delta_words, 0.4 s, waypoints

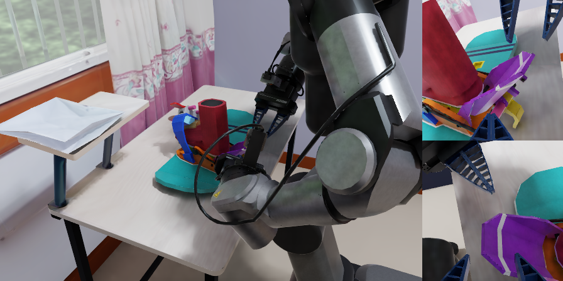R 138 453 840, -47 64 -60, -79 0 62, 39. L 72 483 749, 5 18 98, 95 29 -10, 0. Camera 601, 0 50 87, 100 0 0

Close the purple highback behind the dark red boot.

R left 1 tipaway 0 close 1 L right 25 down 42 away 3 tipaway 8 ccw 6 tipright 35 open 1
